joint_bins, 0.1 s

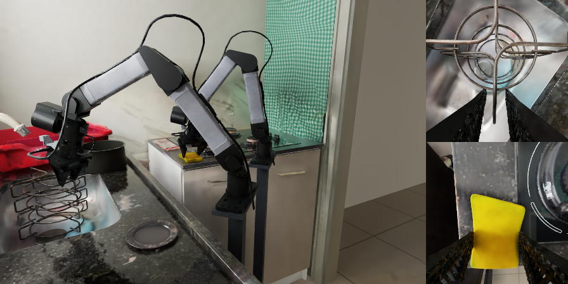R joints 11 101 49 -26 17 54, 319 -189 -2, 24 -26 -93, -71 -71 1, 69. L joints 18 127 98 -43 10 26, 481 330 44, 35 -6 -94, -17 -99 0, 34. Camera -186 922 348, 33 -91 -23, -94 -34 0

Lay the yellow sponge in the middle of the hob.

128 122 132 127 128 128 148 128 126 133 128 129 128 91
